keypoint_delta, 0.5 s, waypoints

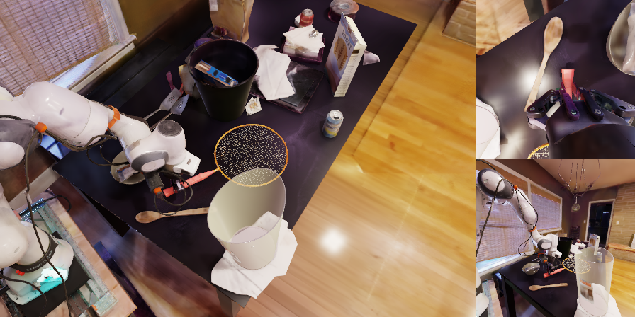R -237 1107 569, -12 99 -5, -47 -1 88, 25. Camera 1174, 0 85 53, 100 0 0

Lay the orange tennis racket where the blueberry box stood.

R589506523485500520510501477
